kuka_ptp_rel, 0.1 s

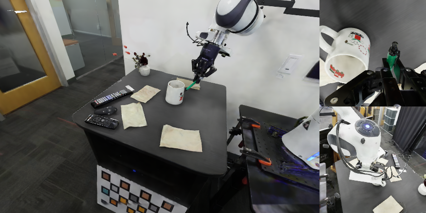R joints -13 1 -5 -141 30 143 -101, 477 -105 148, 15 26 -95, -85 52 1, 14. Camera 449 521 452, 24 -74 -63, -93 -36 6

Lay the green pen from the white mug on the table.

PTP_REL {A1 -0.69, A2 1.89, A3 -0.05, A4 0.39, A5 4.15, A6 -0.57, A7 -5.22}
GRIP(0.5)
